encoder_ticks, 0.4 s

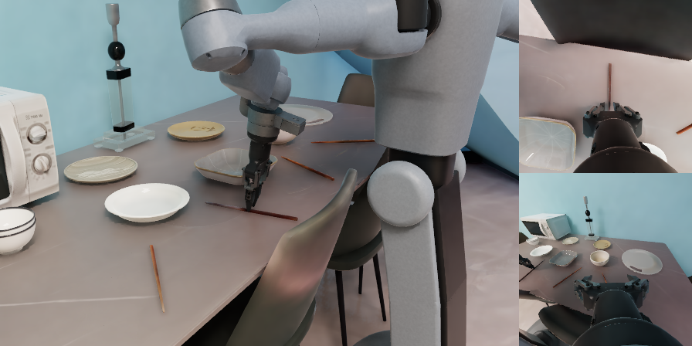R joints -129 52 109 123 50 -35 -51, 297 -449 266, 75 31 -59, 38 -93 -1, 103. L joints 152 26 -91 -127 33 -2 65, 320 223 19, 16 3 -99, -23 97 -1, 26. Camera -386 1129 541, 56 -75 -36, -80 -60 0
584,2637,3291,3443,2621,1648,1462,103,3776,2349,1014,600,2423,2020,2789,26

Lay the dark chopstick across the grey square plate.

584,2637,3291,3443,2621,1648,1462,103,3763,2360,1042,610,2427,2028,2773,25
